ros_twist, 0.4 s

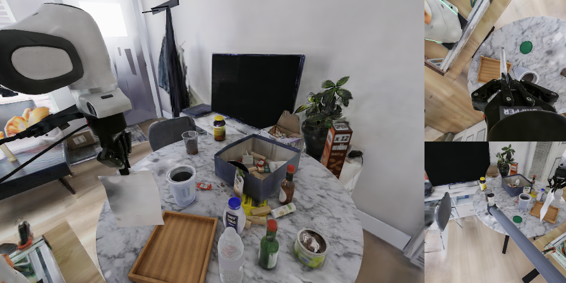R 294 37 293, 0 1 -100, 76 65 1, 9. Camera 153 -401 572, 66 58 -48, 64 -77 -6

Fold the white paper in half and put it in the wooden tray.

twist: {linear: {x: -0.003, y: -0.116, z: -0.003}, angular: {x: -0.01, y: 0.00, z: -0.32}}
gripper: {position: 0.000}
